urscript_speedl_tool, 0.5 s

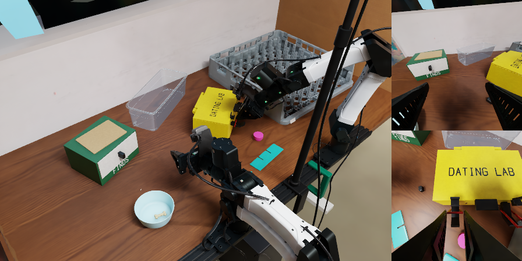R 160 760 958, -62 76 20, 29 0 96, 27. L -29 722 750, -62 16 77, 78 6 62, 96. Camera 881, 0 66 75, 100 0 0

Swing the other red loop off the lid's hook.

speedl(in_tool([-0.010, -0.001, -0.008, -0.02, 0.15, 0.00]), a=5) # right
rq_move(144) # right
speedl(in_tool([0.000, 0.000, 0.000, 0.00, 0.00, 0.00]), a=5) # left
rq_move(1) # left
